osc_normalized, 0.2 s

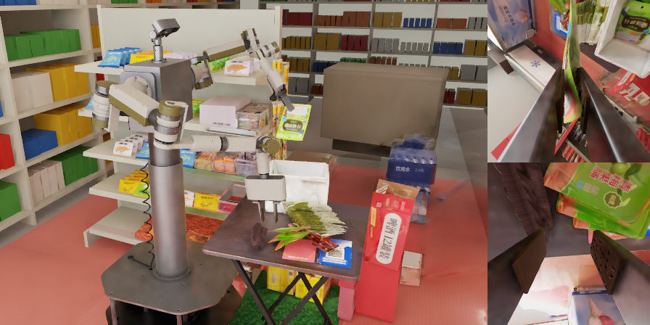R 559 -215 130, 13 1 -99, 99 0 13, 45. L 529 175 464, 61 -40 -69, -19 77 -61, 10. Camera 990 -1678 909, -32 88 -34, 94 34 0

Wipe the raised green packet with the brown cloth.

[0.072, 0.004, 0.009, 0.001, -0.037, 0.012, 0.10, 0.000, 0.000, 0.000, 0.000, 0.000, 0.000, 0.88]
